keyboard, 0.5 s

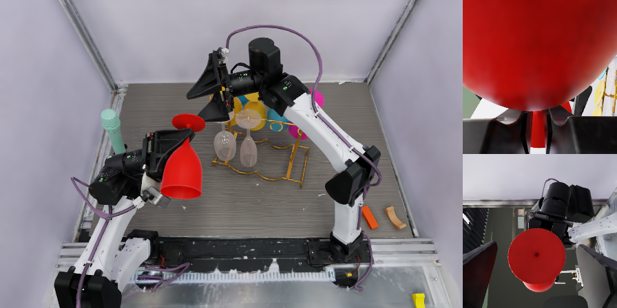R -94 514 426, -97 5 -22, 4 100 3, 86. L -109 518 341, 95 -30 5, 30 95 6, 10. Camera 965, -2 87 50, 100 2 0

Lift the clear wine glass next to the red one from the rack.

R> d22 f4 w15 i7 e3 j1 L> a21 f52 w26 k13 q4 l5 x10
